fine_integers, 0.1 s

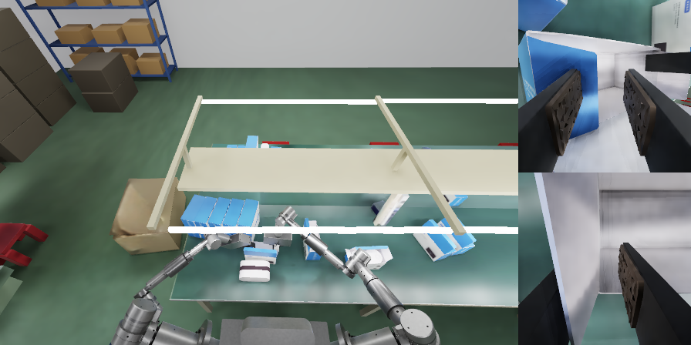R 470 -37 106, 0 3 -100, 8 100 2, 21. L 464 106 136, 14 -65 -75, -7 -76 65, 30. Camera -63 32 1364, 66 2 -75, 2 -100 -1
47009,-3748,10638,-1260,-31329,-392,2114,46436,10586,13592,24242,-248,1971,3007

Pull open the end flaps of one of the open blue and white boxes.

47004,-3759,10637,-1260,-31327,-386,1546,46473,11177,13664,24198,-244,1987,7026
